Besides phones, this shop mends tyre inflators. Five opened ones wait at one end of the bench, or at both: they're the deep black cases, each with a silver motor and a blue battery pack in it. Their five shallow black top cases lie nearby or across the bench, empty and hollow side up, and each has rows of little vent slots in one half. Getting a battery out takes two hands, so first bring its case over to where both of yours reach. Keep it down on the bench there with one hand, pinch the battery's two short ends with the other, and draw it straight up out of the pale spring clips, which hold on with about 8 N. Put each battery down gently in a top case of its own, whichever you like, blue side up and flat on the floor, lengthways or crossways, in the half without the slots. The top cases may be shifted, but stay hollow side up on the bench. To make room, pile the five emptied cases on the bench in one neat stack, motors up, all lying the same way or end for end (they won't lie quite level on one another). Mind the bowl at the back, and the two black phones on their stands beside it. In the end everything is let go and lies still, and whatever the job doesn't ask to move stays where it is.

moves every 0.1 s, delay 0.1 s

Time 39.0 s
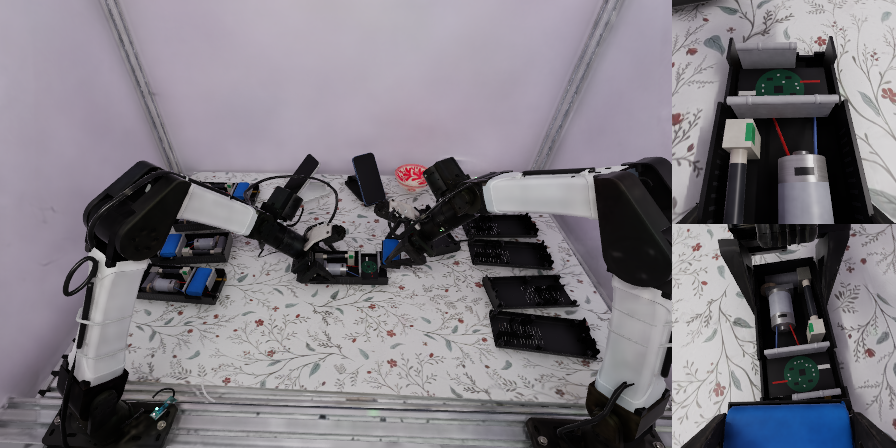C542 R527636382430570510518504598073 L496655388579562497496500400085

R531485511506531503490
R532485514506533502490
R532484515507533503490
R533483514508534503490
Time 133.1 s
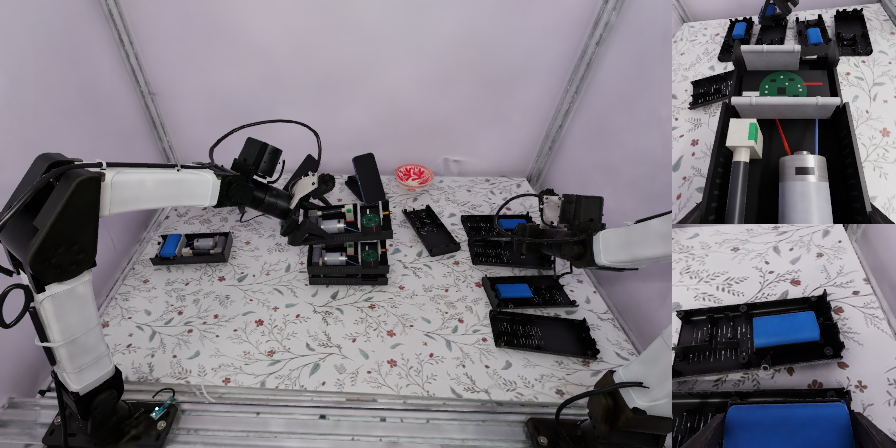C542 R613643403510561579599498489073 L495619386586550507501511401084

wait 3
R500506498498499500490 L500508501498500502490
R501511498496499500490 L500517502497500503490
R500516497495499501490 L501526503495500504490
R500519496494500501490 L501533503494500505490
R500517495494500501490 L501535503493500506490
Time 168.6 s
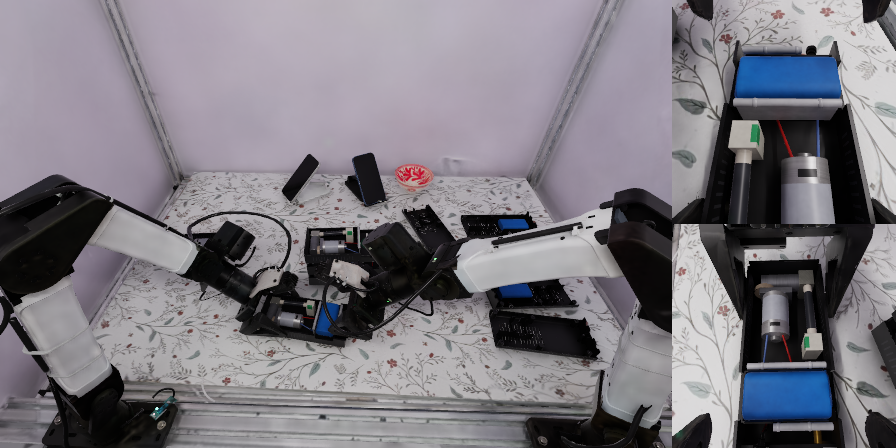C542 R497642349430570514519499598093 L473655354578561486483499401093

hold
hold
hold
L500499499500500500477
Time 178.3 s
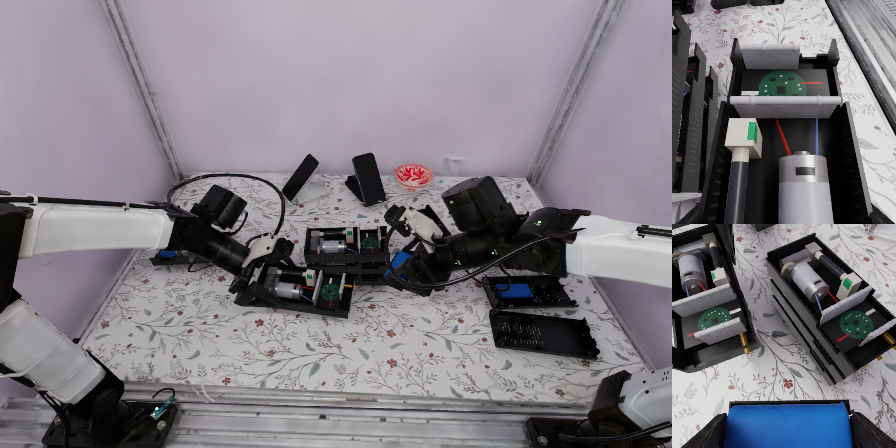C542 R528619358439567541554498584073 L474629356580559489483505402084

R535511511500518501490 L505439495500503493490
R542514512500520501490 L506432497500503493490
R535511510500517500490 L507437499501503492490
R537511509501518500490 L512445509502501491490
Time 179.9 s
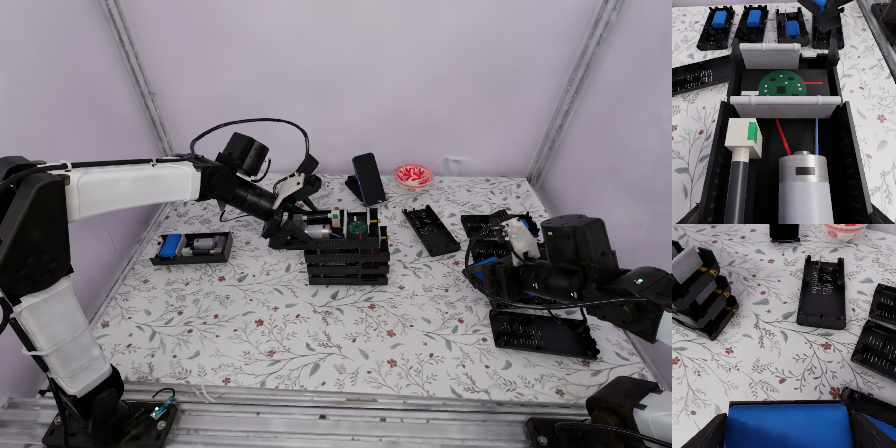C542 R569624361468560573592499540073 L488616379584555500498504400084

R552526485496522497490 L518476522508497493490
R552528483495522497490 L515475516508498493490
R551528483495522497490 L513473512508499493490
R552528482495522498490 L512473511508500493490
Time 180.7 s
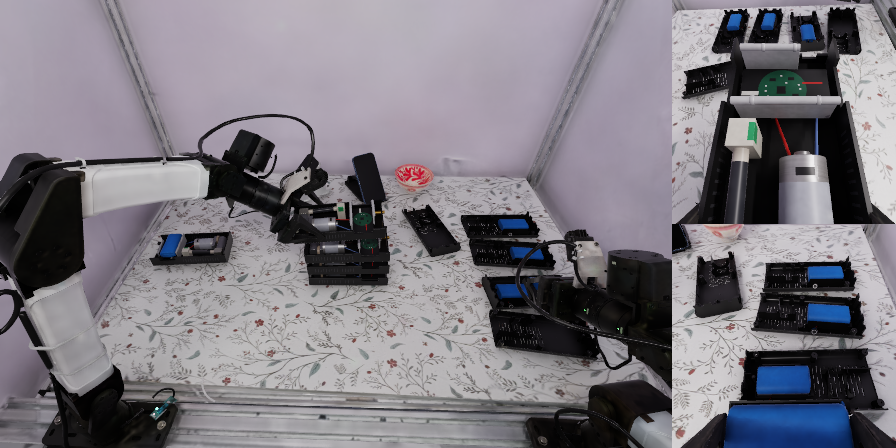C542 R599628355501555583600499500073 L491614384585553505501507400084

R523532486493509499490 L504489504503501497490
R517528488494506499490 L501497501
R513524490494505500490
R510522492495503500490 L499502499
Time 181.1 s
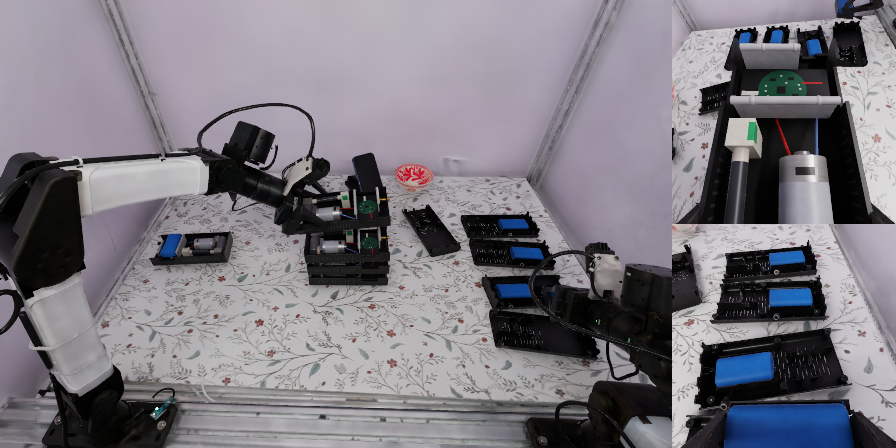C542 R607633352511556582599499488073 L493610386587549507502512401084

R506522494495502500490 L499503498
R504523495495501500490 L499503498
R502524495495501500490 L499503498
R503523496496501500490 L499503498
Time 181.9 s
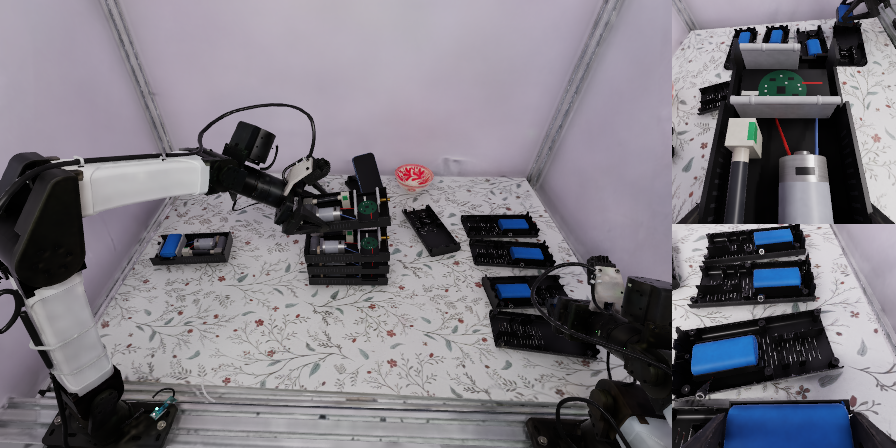C542 R609639350513559580599498486073 L493611386586550507501511401084

R502509500
R502510499
R502509499
R502506499
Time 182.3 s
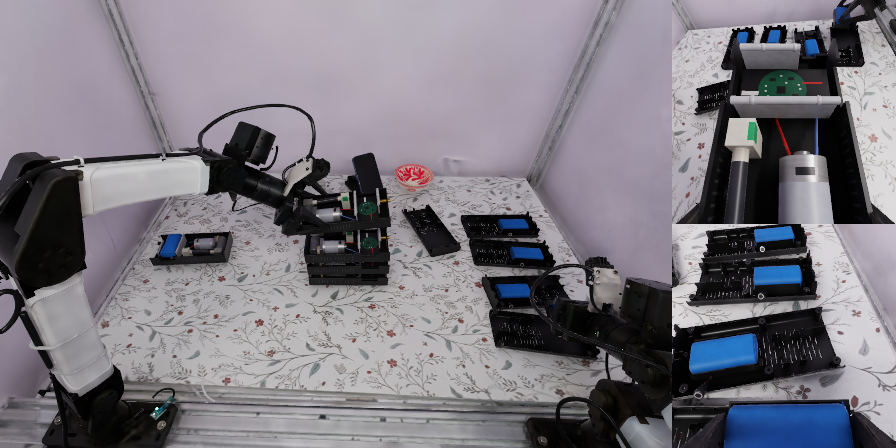C542 R609641350513559580599498486073 L493611385587550506501510401084

R502502500
hold
hold
hold
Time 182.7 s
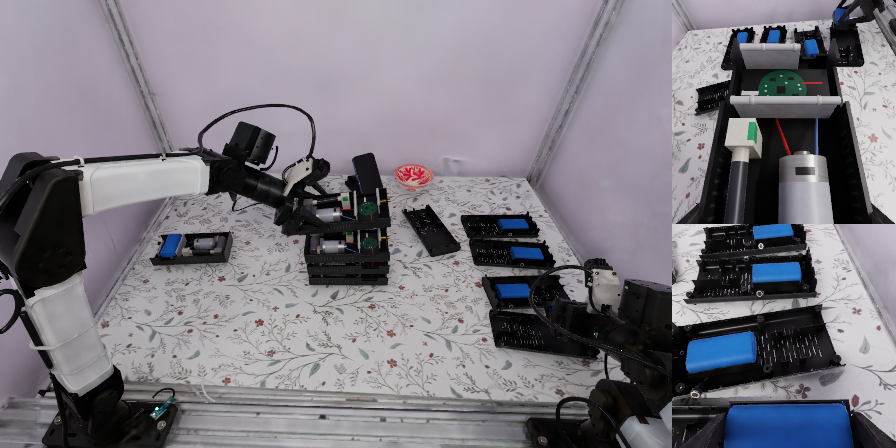C542 R609641350513559579599498486073 L493611385587550506501510401084

hold
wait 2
R500506497497501501490 L500505501499500501490
R500511496494501501490 L501509501
R500516494491502502490 L501517502497500502490
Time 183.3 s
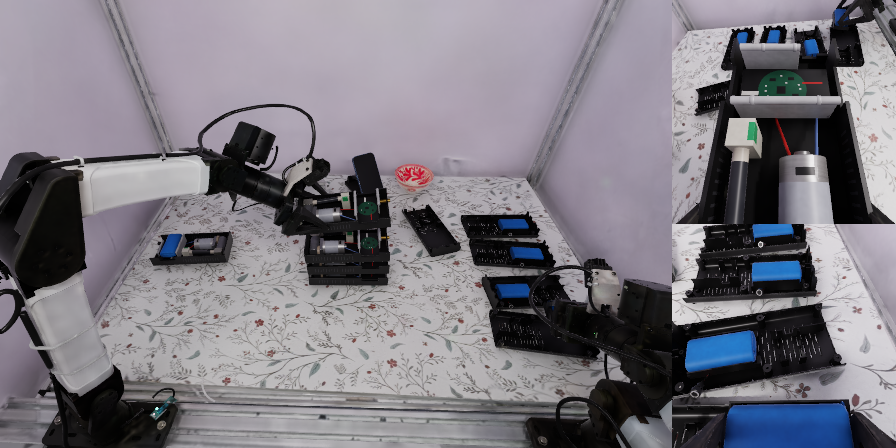C542 R609642350513561579599498486073 L493611385587550506501510401084

R500520492490502502490 L502523502496500503490
R500518492491502502490 L502525503495500504490
R500515493492502502490 L501524502496500503490
R499512493493501502490 L501520502496500503490
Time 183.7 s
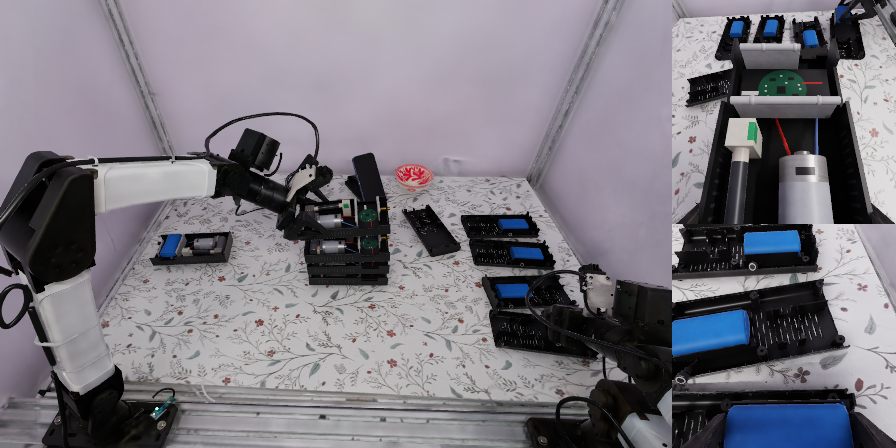C542 R610647348513568573599497485073 L493617386585553503500506400084

R499512493493501502490 L500515501497500502490
R499511493493501502490 L500514501497500502490
R499511493493501502490 L500513501498500502490
R498510493494501502490 L500511500
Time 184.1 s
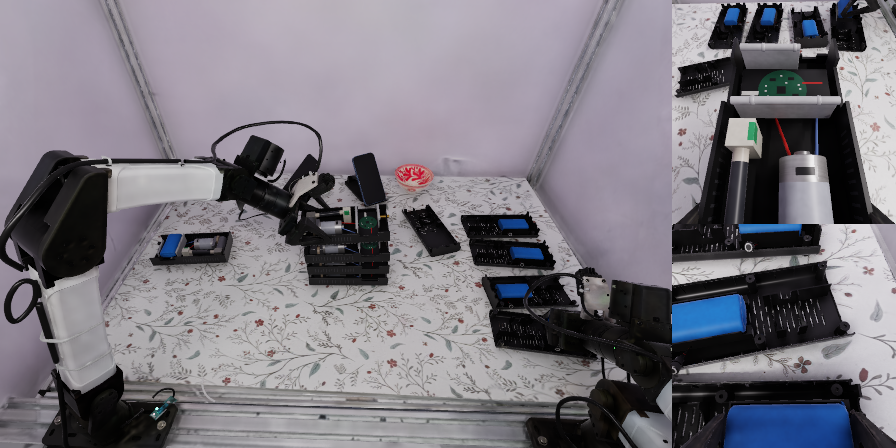C542 R610650347512572568599497485073 L493621386584554502500503400084

R498509494494501502490 L500511500498500502490
R498509494495501502490 L500511500
R499509494495501502490 L500510500
R499508494495501501490 L500510500498500502490
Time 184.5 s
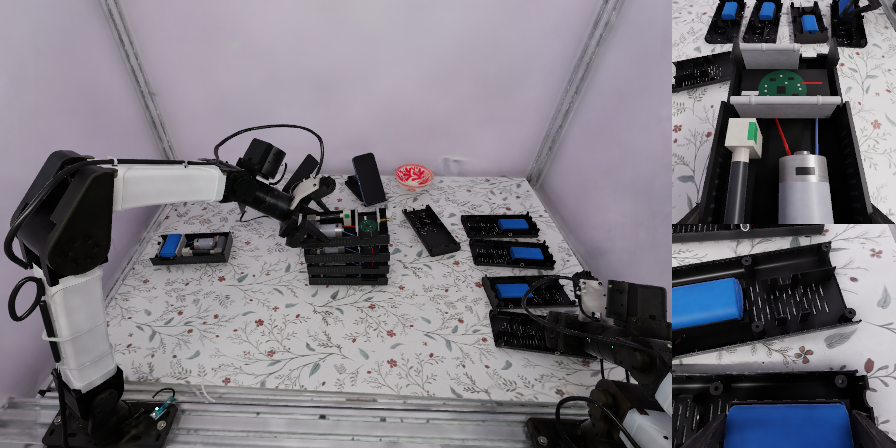C542 R609652346512575565599498485073 L493623386584555501500502400084

R499507495496501501490 L500509500
R499506496496501501490 L499508501
R499505496497501501490 L499506500
R499503497 L499504500
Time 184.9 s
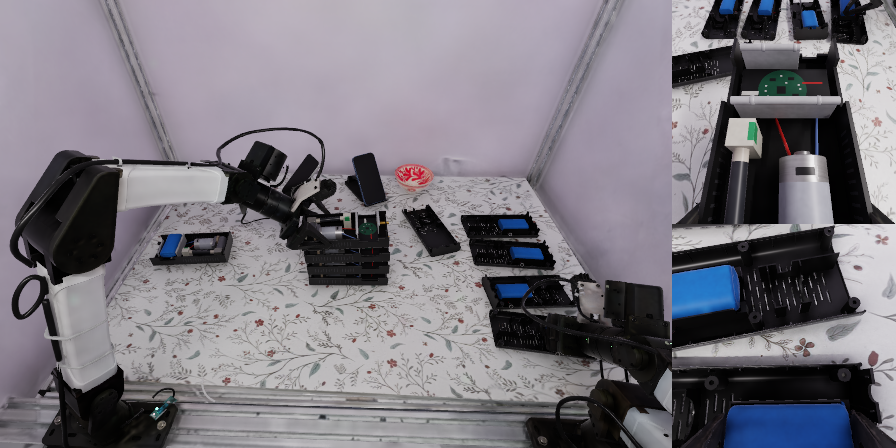C542 R609654345511577563599498485073 L494625386583555500500501400084

R499501498 L500504500
R500501498 L500503500
L499503500
R499501498 L499503500
R499501498 L499503500
R499501498 L500503500
R499501498 L499503500
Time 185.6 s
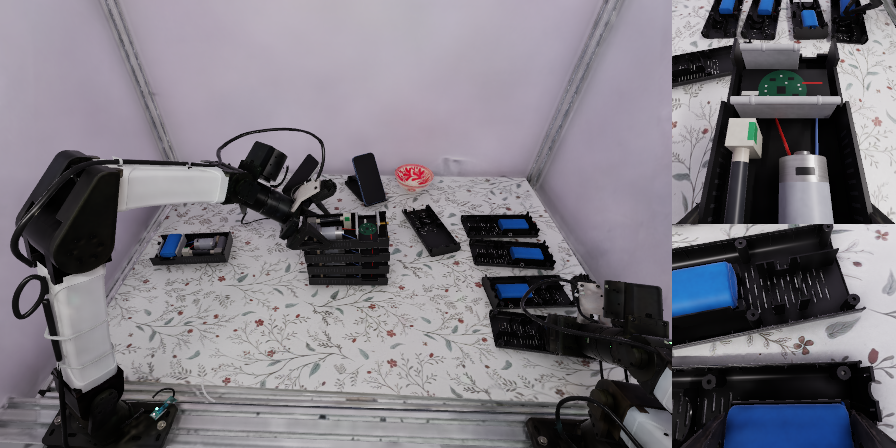C542 R609654345512577562599498484073 L494625386583556500500501400084

R499501498 L499503500
R499501498 L499503500
L500503500
L500503500
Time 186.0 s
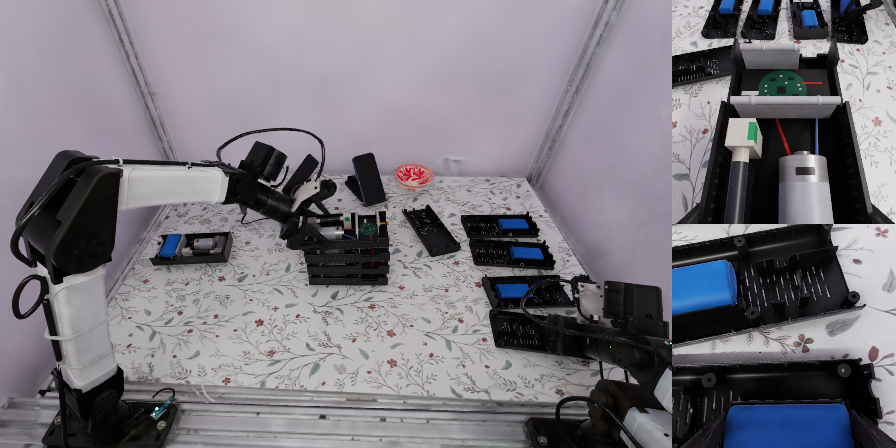C542 R609654345512578562599498484073 L494625386583556500500501400084

L499503500
L499503500
L499503500
L500503500
L500503500
L499503500
L499503500
L499502500
L499502500
L499502500
L499502500
R500500500500500500514 L499502500499499501514
R500500500500500500507 L499502500499499501511
R500500500500500500506 L499502500499499501510
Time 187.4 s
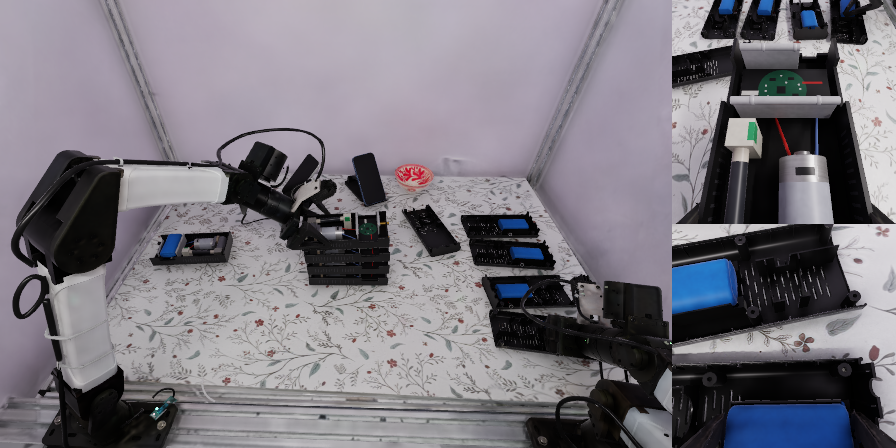C542 R609654345512578562599498484083 L494625387583556500500500400093

hold
hold
hold
hold
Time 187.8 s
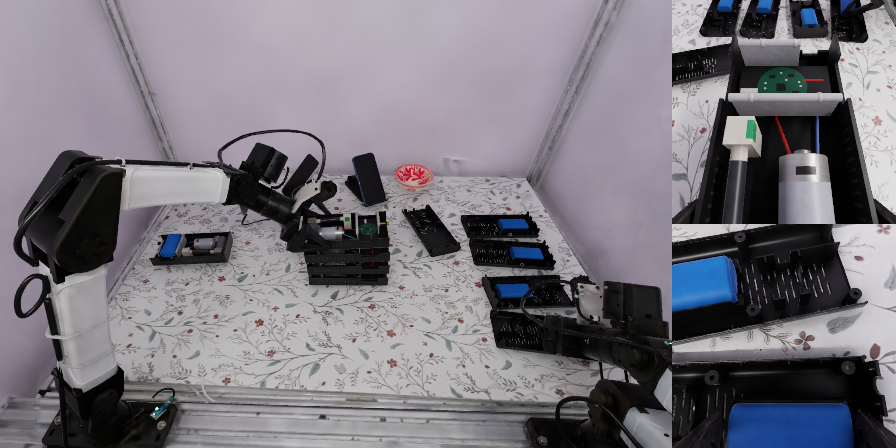C542 R609654345512578562599498484081 L494626387583556500500500400093

R501496503503500500500 L499492500501499499500
R501492504505500499500 L499484499503500498500
R501488506507500499500 L498475498505500497500
R501486506508500499500 L498467497507500496500
R501487506508500499500 L498455497507500495500
R501487506507500499500 L498448497507500495500
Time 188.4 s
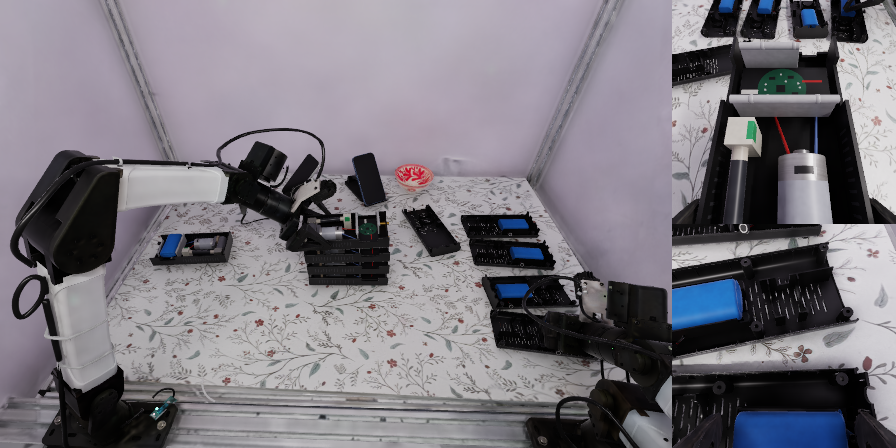C542 R610650347513572568599498484081 L493623386583555501500502400093

R501490504505500499500 L499454498506500496500
R501491503504500500500 L496457499505498497500
R501490503504500500500 L493463498504497498500
R500489503503500500500 L490466497503496499500
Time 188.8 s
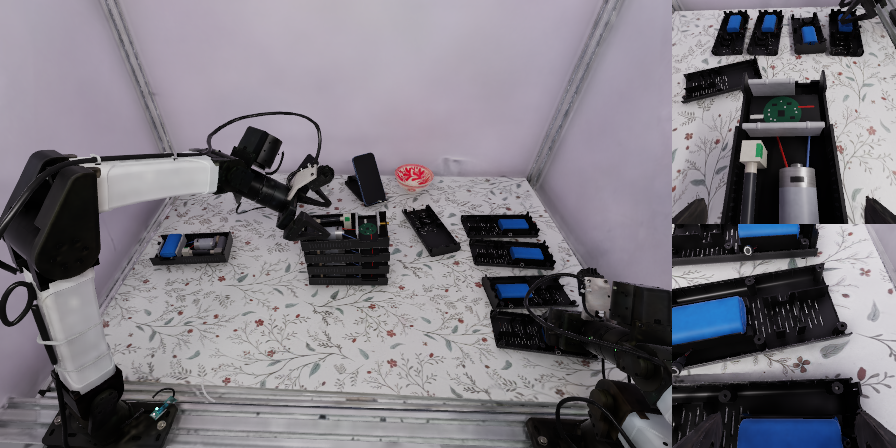C542 R610648347513569571599498484081 L493615386584554503500505400093

R500489502 L491467498503496499500
R501489502 L492468499503496499500
R501489503503500500500 L493470500502496499500
R500491503 L493472501502496499500
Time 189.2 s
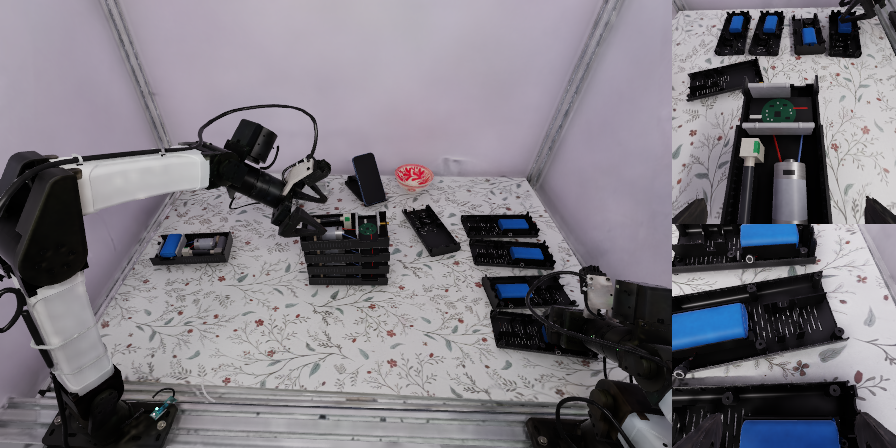C542 R610647348513568572599498484081 L491611384583555504502505400093

R501491502 L492472501502496498500
R501490502 L492471501503495498500
R501490502 L493473502503496498500
R501491503 L495475502503497498500
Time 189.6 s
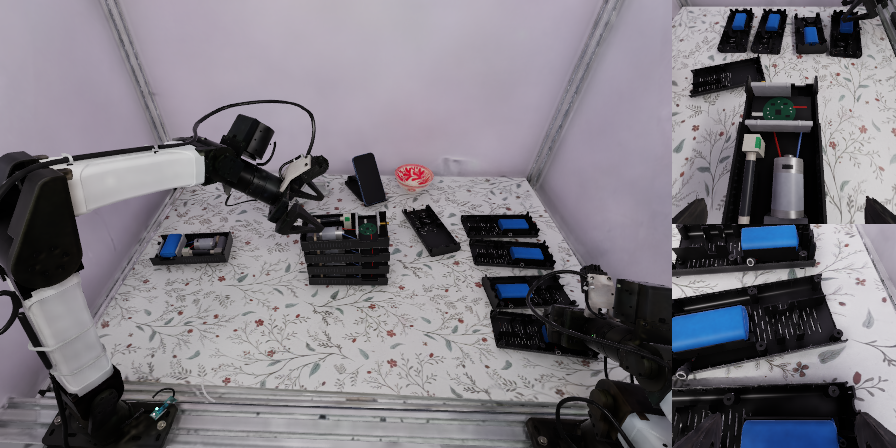C542 R610646348513568572599498484081 L490609384582556506504504400093

R501493502 L497478502503498498500
R501494502 L497480503503498497500
R501494502 L497481503503498497500
R501494502 L498481503503498497500
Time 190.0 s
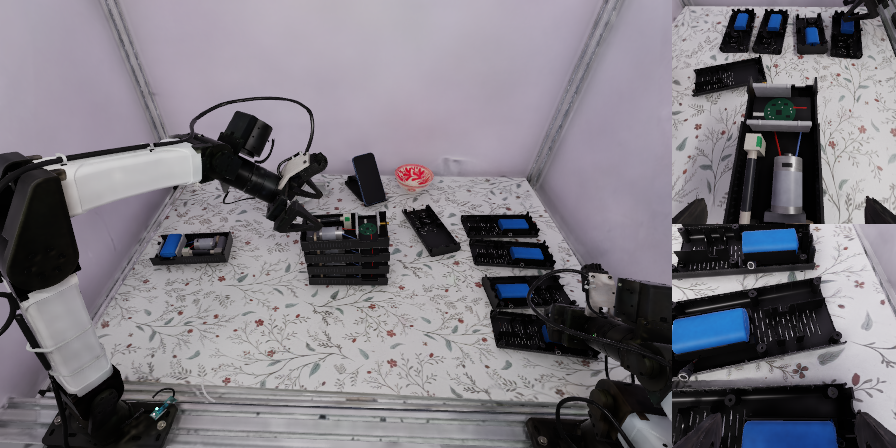C542 R610645348513568572599498484081 L489608384582557506505504400093

R501495502 L498481502503498497500
R501497501 L499484501503499498500
L500491501
hold
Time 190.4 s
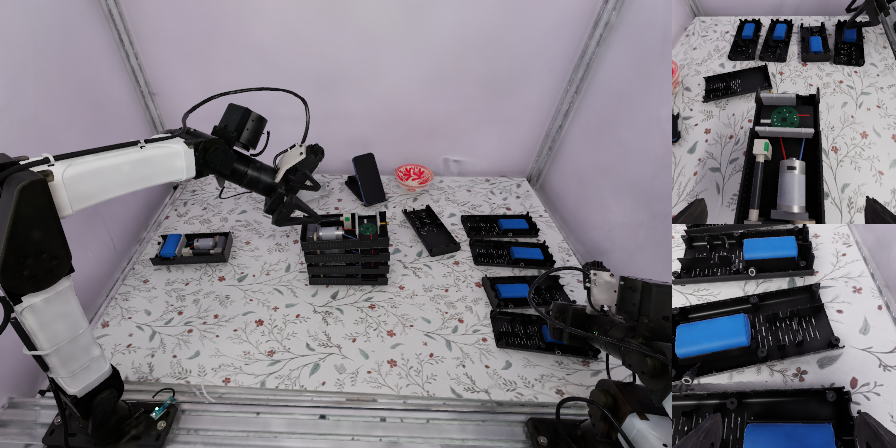C542 R610644348514567573599498483081 L489602384584554510507507400093

L500505501
L500506500
L500506500
L500506500
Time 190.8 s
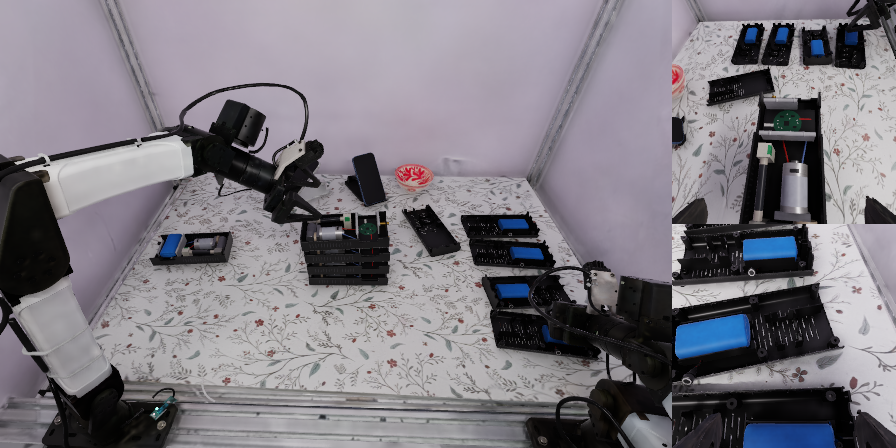C542 R610644348513567573599498483081 L489602385584554510507508401093

L500506500
L500506500
L500506500
L500505500
L500505500
L500505500
L500505500
L500505500
L500504500
L500504500
L500503500
L500502500
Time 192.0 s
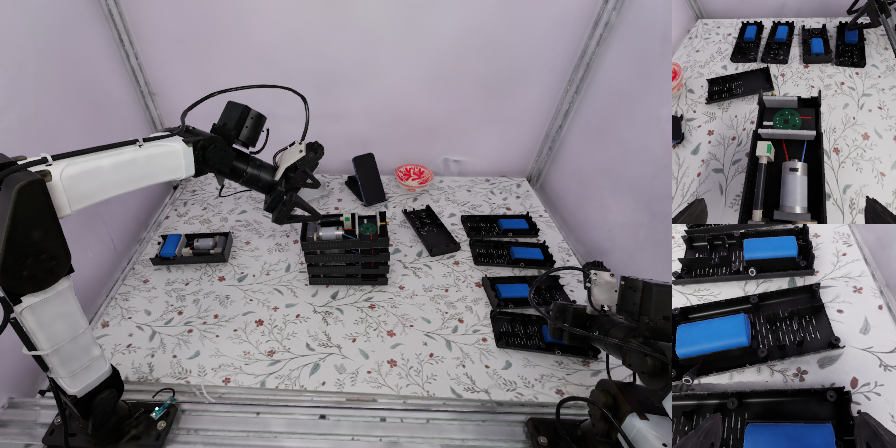C542 R610644348513567573599498484081 L489603385583554510507507400093

hold
R500489500 L486506498499494502500
R500477500 L472511496498488505500
R500474500 L468511495498486505500
R500479499 L463499497501483504500
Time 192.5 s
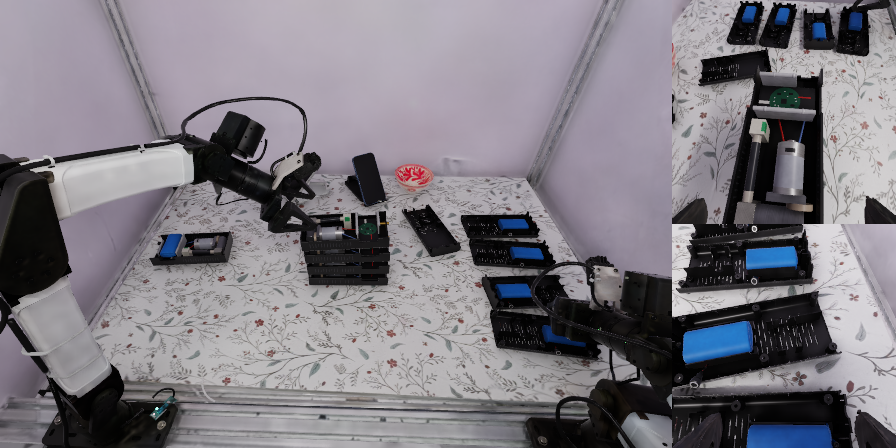C542 R610639349513566574599498484081 L484610383580560511512502401093

R499490496 L463492498503482503500
R499496495496500500500 L466494498503483503500
R499499495 L464499500502481503500
R499502496 L463502501501480504500
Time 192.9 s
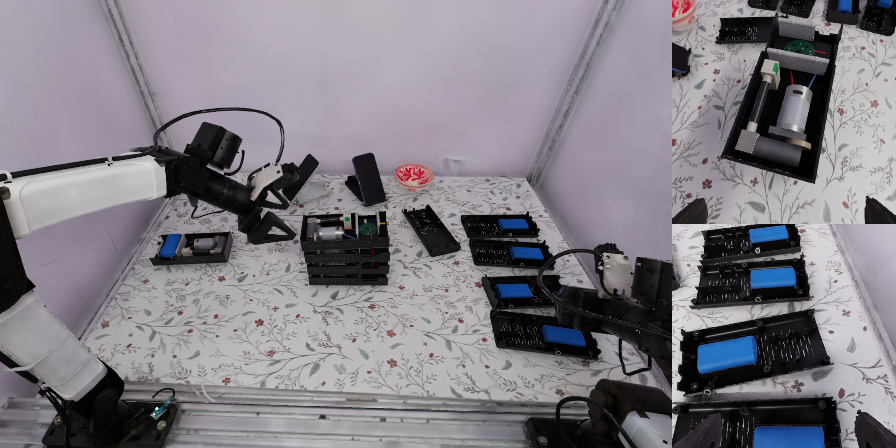C542 R610633349513565575599498484081 L473613381573565521527501404093

R500505496 L469501502501482503500
R500504497 L468500503501480503500
R500504497 L466501503501478503500
R500503498 L463505503499474503500
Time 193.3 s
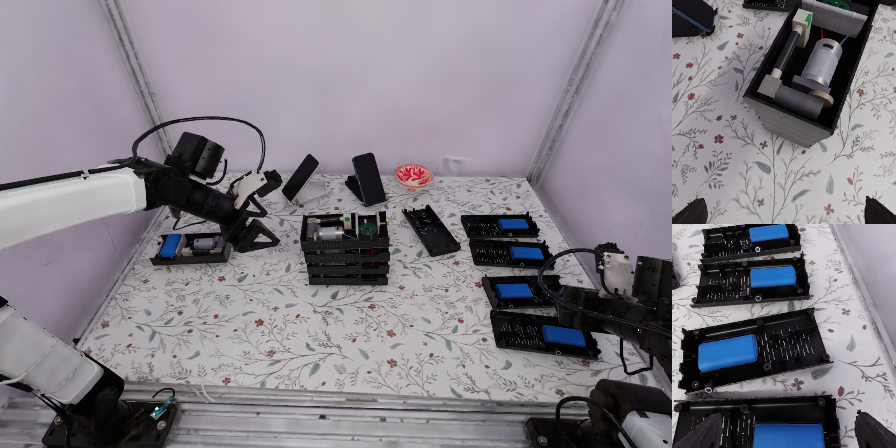C542 R610633349513566574599498484081 L461618379563571532545500411093

R500503498 L462503506500472503500
R500502498 L467501509500471502500
R500502499 L470500511500471501500
L474499514501470501500
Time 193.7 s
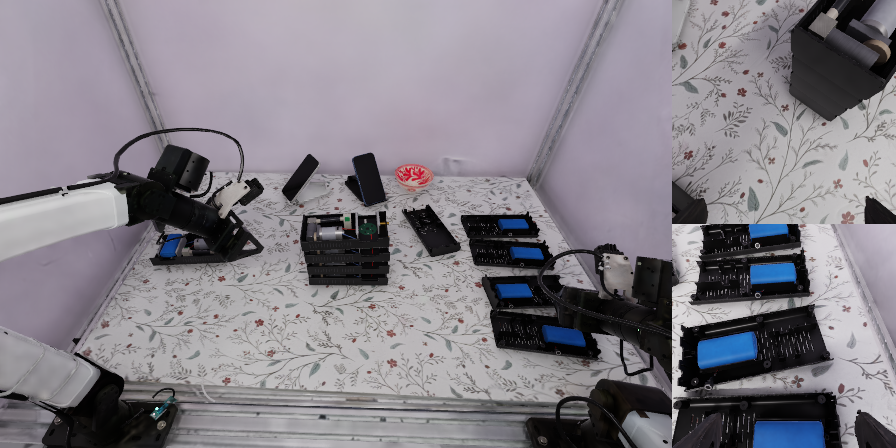C542 R610634348513567573599498484081 L451622379549576542566499425093

L477498515501469500500
L480495517502469499500
L483494517503469499500
L486493517503469498500
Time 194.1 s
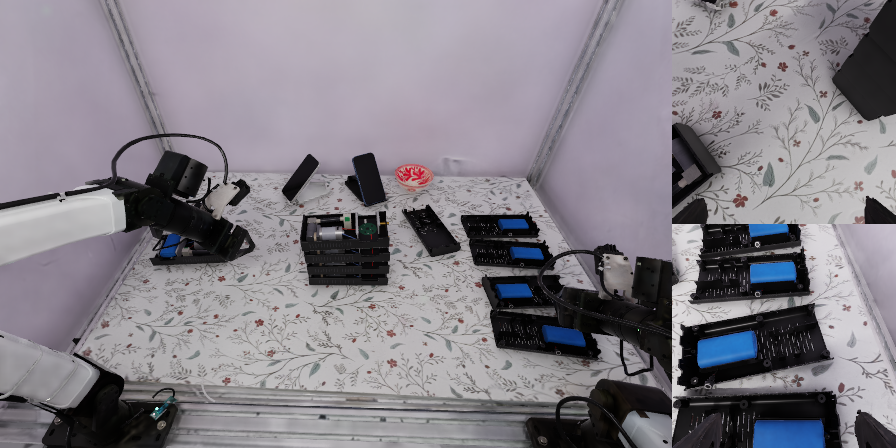C542 R610634348513567573599498484081 L443625382533580551584499446093

L488494516503469498500
L488496517502469498500
L487497518502468498500
L487496518502468498500
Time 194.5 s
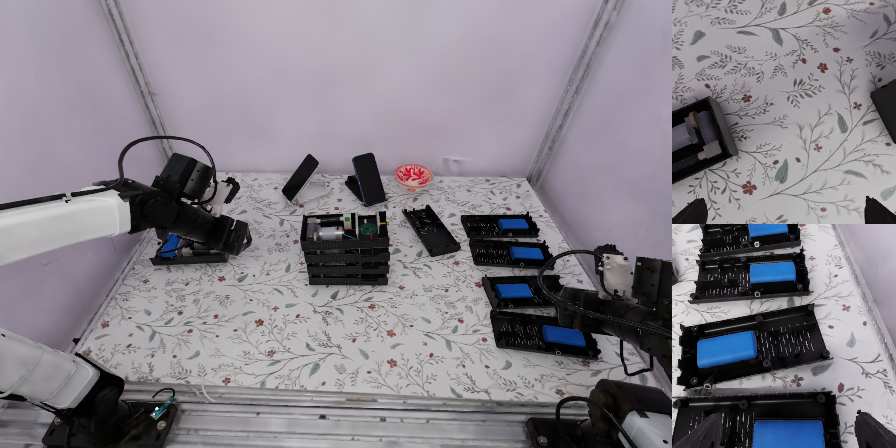C542 R610634348513567573599498484081 L440627384520581555594499467093

L488492519503469498500
L488488519503469498500
L488489518503469498500
L487491516502468498500
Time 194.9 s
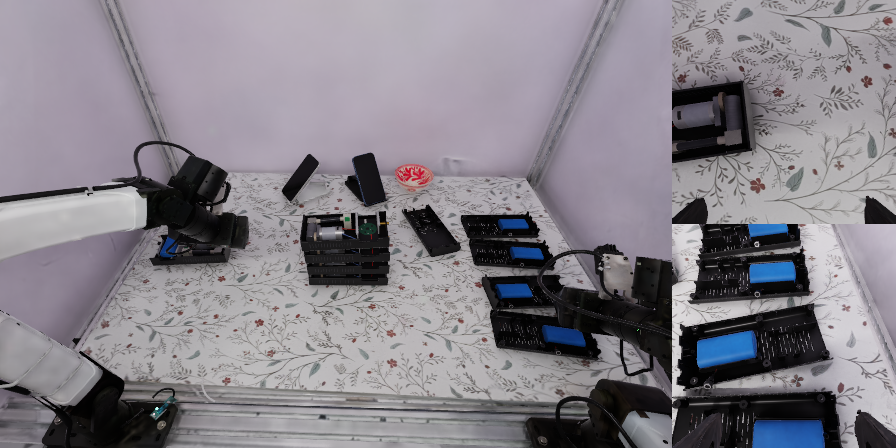C542 R610634348513567573599498484081 L436630387504583556600499494093

L487492514502468498500
L486493514502468498500
L486493513502469499500
L486493512502469499500
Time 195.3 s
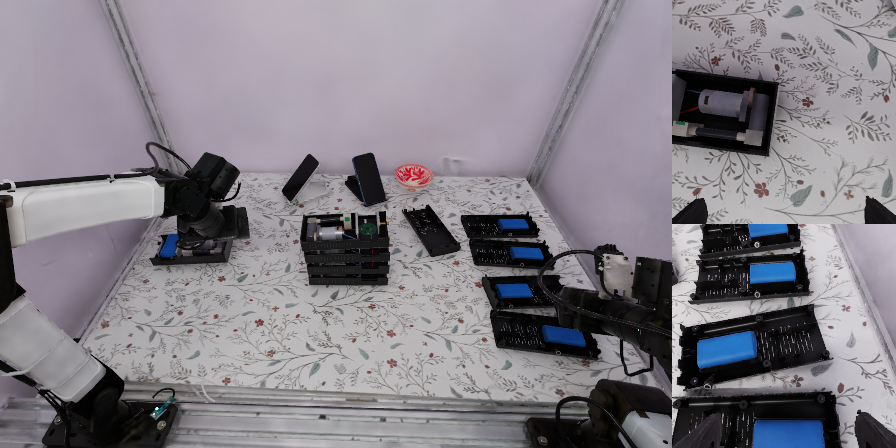C542 R610633348513567573599498484081 L432631391487584552597498526093

L485493512502469499500
L483494511502468499500
L482494511502468499500
L482495510502468499500
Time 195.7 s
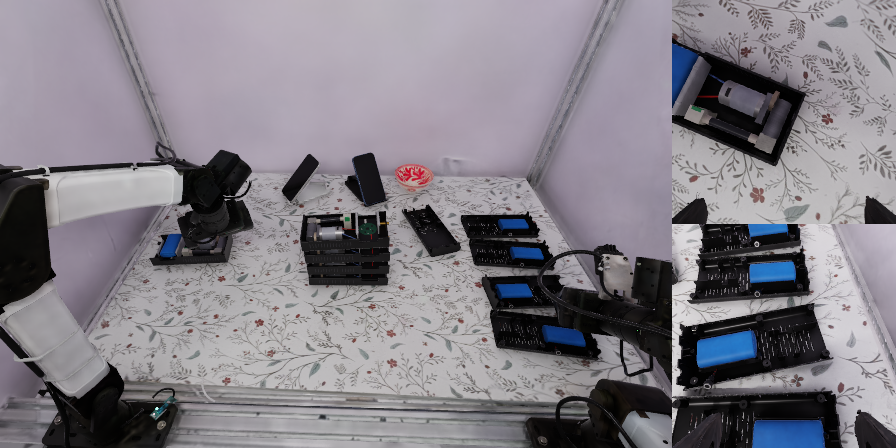C542 R610634348513567573599498484081 L430633394476586545586498550093

L480495510502468500500
L479495509502468500500
L479495509502468500500
L479495508501469500500
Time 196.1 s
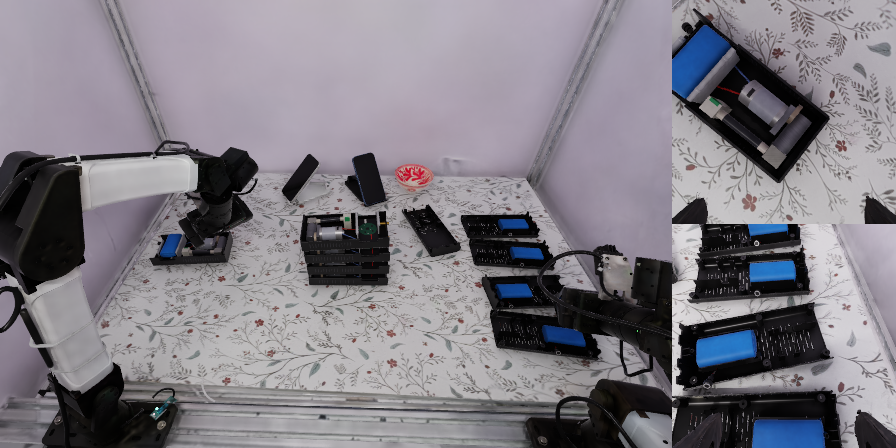C542 R610634348513567573599498484081 L427635397467587535569497572093

L480495507501469501500
L480495506501469501500
L480496505501469501500
L480496504501469501500
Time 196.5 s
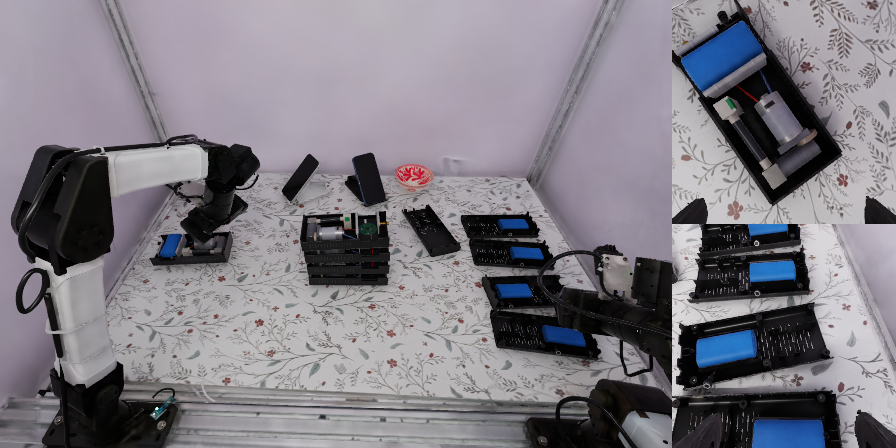C542 R610634348513567573599498484081 L423637401461589524546496589093

L479496504501469501500
L480496503500470501500
L481497502500470500500
L484502500500474500500
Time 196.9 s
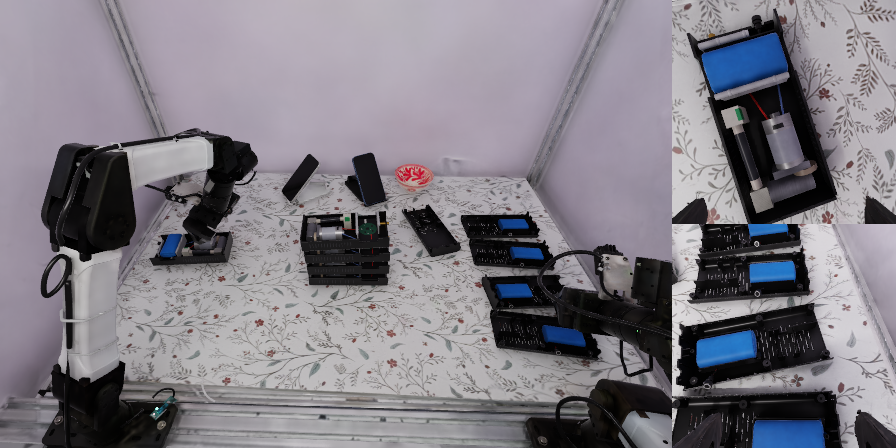C542 R610634348513567573599498484081 L418638405457589514519494598093

L488506498499478500500
L491508496499482500500
L495505497499487500500
L497503497500491500500
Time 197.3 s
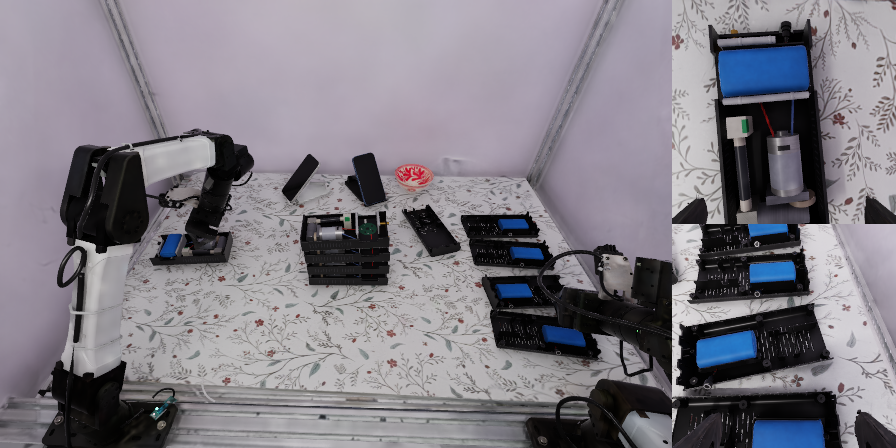C542 R610634348513567573599498484081 L415643405456590505500495600093

L498500498500494501500
L498501498500496501500
L498503499500497501500
L498505499
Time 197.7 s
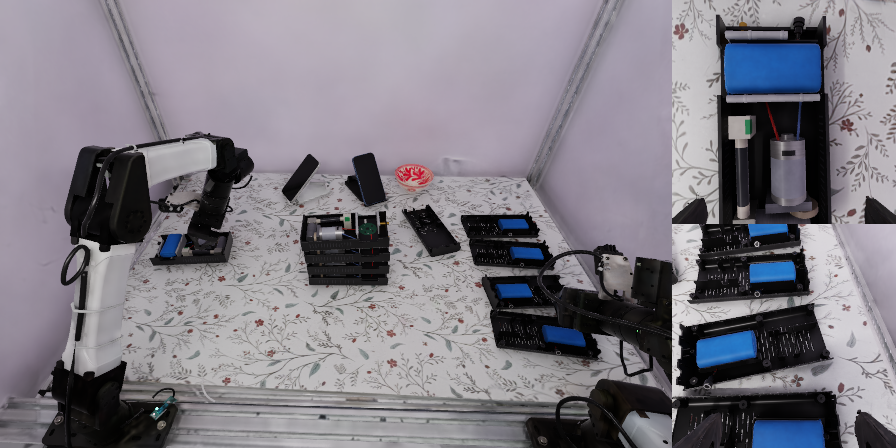C542 R610634348513567573599498484081 L415644405456590503496495600093

L498504499
L498504498
L497503497
L497503496
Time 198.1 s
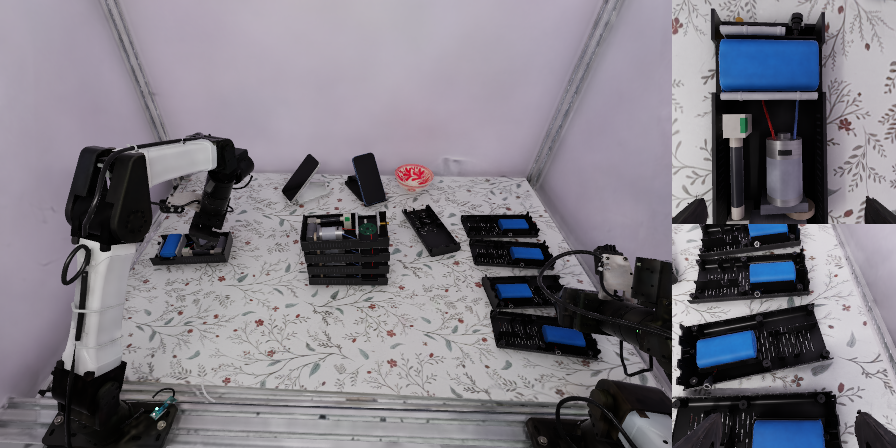C542 R610634348513567573599498484081 L415645406457590504495493600093

L497502496
L497502496
L497501496
L498501496
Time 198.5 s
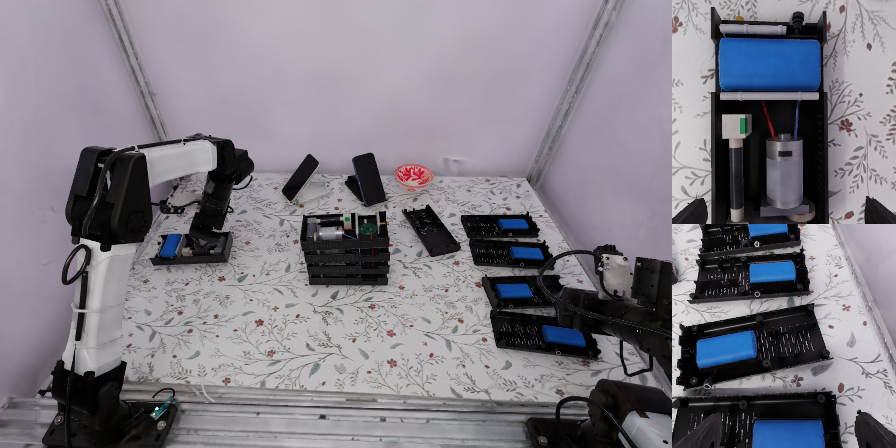C542 R610634348513567573599498484081 L415645406456590504494493600093

L498500496
L498499497
L498498498
L498498498
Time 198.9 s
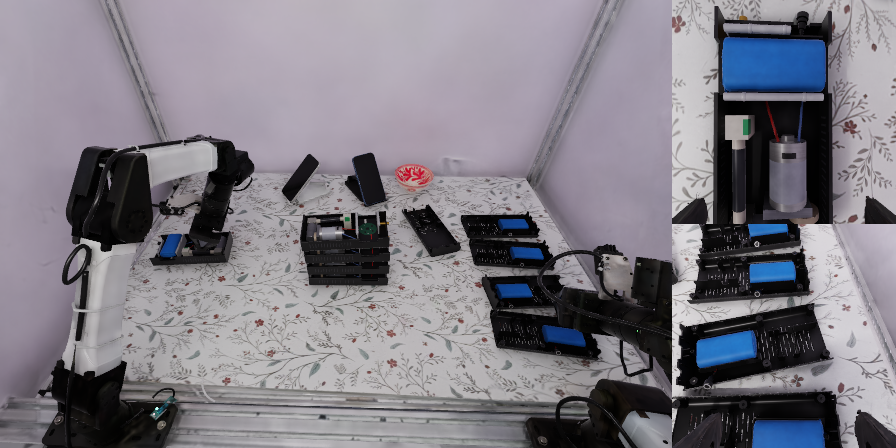C542 R610634348513567573599498484081 L415646405456590503494494600093

L499498499
hold
hold
hold
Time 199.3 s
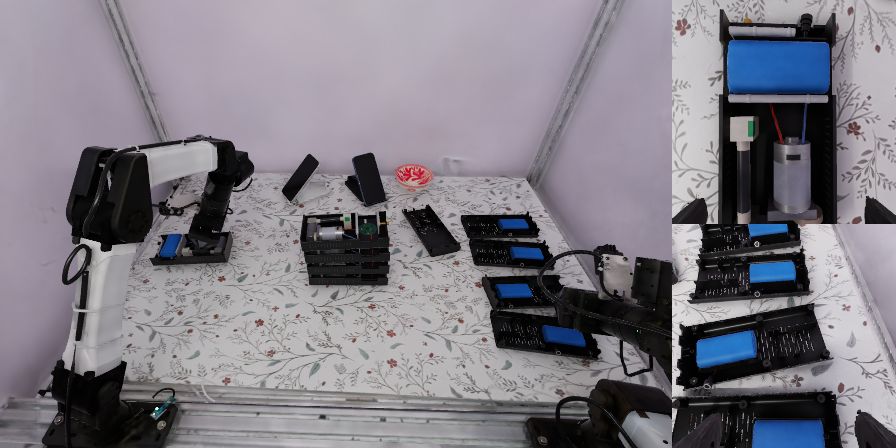C542 R610634348513567573599498484081 L415646405456590502494495600093

L500499502
L499499502
hold
hold
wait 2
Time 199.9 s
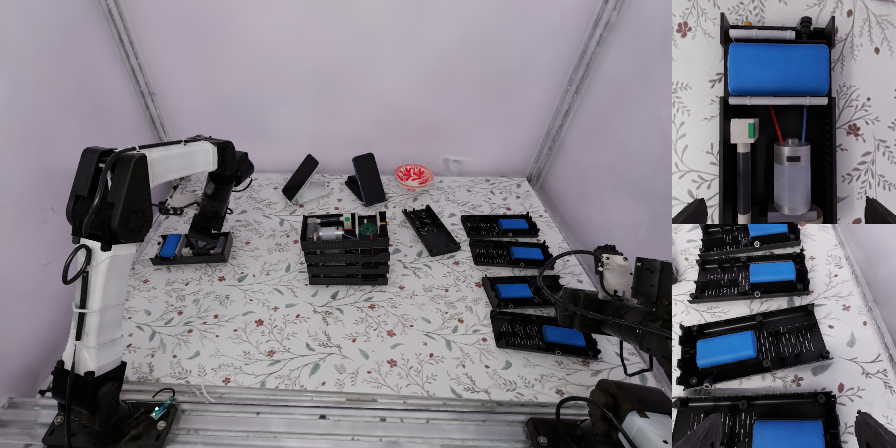C542 R610634348513567573599498484081 L414645405455589502494495600094

L500503500499500500500
L499507499497500501500
L499513498496500502500
L499517497495500502500
L499512498496500501500
L500509499497500501500
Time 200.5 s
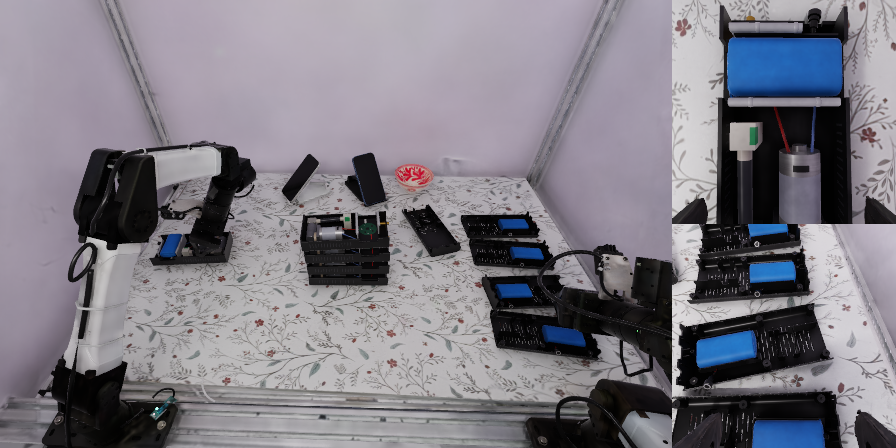C542 R610634348513567573599498484081 L414651404453588497494500600094

L500507499
L500508499498500500500
L500508498497500500500
L500509500499500500500
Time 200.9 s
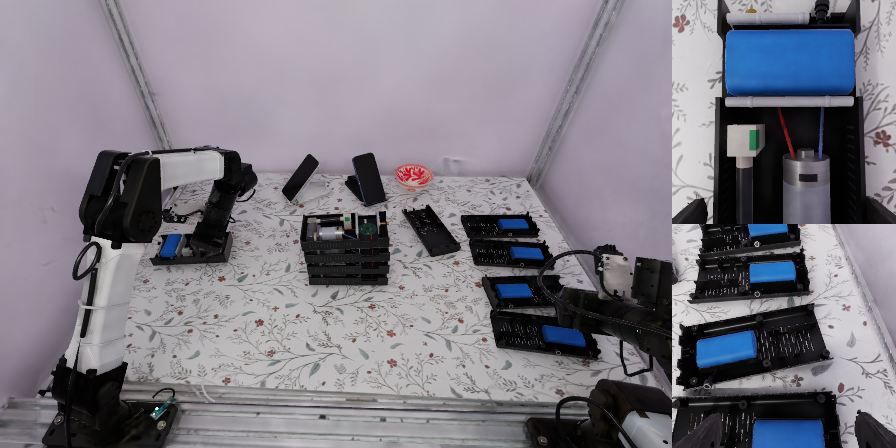C542 R610634348513567573599498484081 L414653403453588495494502600094

L501510502502500499500
L501507504504500499500
L501506503504500499500
L501502504503500499500
